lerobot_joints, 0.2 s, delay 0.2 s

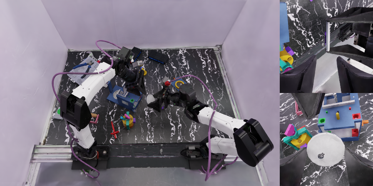R joints 34 69 29 25 -33 7, 235 -26 170, 36 90 -23, 88 -41 -24, 66. L joints -30 101 95 -65 35 -26, 255 28 215, -6 -64 -77, -17 -75 64, 35. Camera -178 29 962, 50 1 -87, -1 -100 -1
{"right_j1.pos": 34.4, "right_j2.pos": 69.0, "right_j3.pos": 29.3, "right_j4.pos": 24.6, "right_j5.pos": -32.7, "right_j6.pos": 6.5, "right_grip.pos": 77, "left_j1.pos": -30.1, "left_j2.pos": 101.3, "left_j3.pos": 95.5, "left_j4.pos": -64.6, "left_j5.pos": 35.0, "left_j6.pos": -25.8, "left_grip.pos": 40}

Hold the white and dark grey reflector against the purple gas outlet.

{"right_j1.pos": 34.4, "right_j2.pos": 69.0, "right_j3.pos": 29.2, "right_j4.pos": 24.6, "right_j5.pos": -32.7, "right_j6.pos": 6.5, "right_grip.pos": 30, "left_j1.pos": -32.4, "left_j2.pos": 101.9, "left_j3.pos": 93.0, "left_j4.pos": -59.8, "left_j5.pos": 34.0, "left_j6.pos": -28.2, "left_grip.pos": 40}
